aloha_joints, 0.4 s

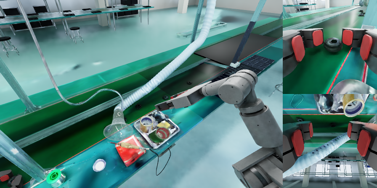R joints 148 -95 60 84 26 -92 6, 732 -146 226, 55 39 -74, -59 81 -1, 106. L joints -49 -50 99 -33 -8 -89 -25, 406 654 28, 91 -34 -25, -36 -93 -6, 23. Torso joints 592. Base. Camera 134 -1 789, 77 0 -63, 0 -100 -1
[-0.854, -0.868, 1.725, -0.584, -0.140, -1.547, -0.431, 0.22, 2.583, -1.654, 1.043, 1.462, 0.455, -1.603, 0.101, 1.00, 0.592, 0.000, 0.000, 0.000]

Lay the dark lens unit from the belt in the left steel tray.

[-0.548, -0.902, 1.504, -1.004, -0.157, -1.337, -0.410, 0.13, 2.583, -1.654, 1.043, 1.462, 0.455, -1.603, 0.101, 1.00, 0.592, 0.000, 0.000, -0.002]
